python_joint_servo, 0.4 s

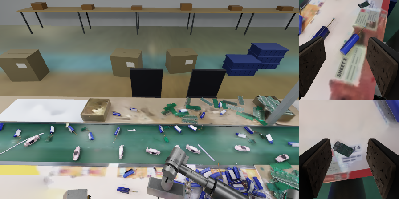R joints 118 -107 -127 -81 19 92 71, 287 -70 84, 0 0 -100, -22 -97 0, 38. L joints 115 90 -57 -102 -59 31 72, 242 204 114, 23 -73 -65, -95 -30 0, 45. Torso joints 397. Base. Camera 83 0 890, 75 -1 -66, -1 -100 0
right.servo_j([2.060, -1.867, -2.224, -1.407, 0.328, 1.610, 1.235])
right.gripper.move(0.038)
left.servo_j([2.010, 1.567, -0.992, -1.788, -1.021, 0.542, 1.251])
left.gripper.move(0.045)
torso.move(0.397)
base.move(0.000, 0.000, 0.000)

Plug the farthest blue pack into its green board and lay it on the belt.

right.servo_j([2.223, -1.764, -2.403, -1.408, 0.549, 1.576, 0.597])
left.servo_j([1.913, 1.543, -0.966, -1.736, -1.085, 0.595, 1.304])
left.gripper.move(0.043)
